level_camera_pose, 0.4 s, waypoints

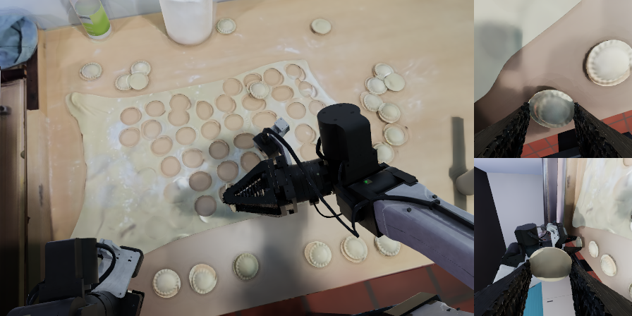R -4 535 152, -96 18 -21, 18 98 2, 45. L -197 672 7, 4 99 12, 98 -1 -20, 51. Camera 696, 0 92 38, 100 0 0
R499634288404518479518598502045 L451668252504599512598499480051

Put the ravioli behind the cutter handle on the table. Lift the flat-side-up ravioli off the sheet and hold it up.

R499634288404518478518598501042 L451667253504599517597500477048
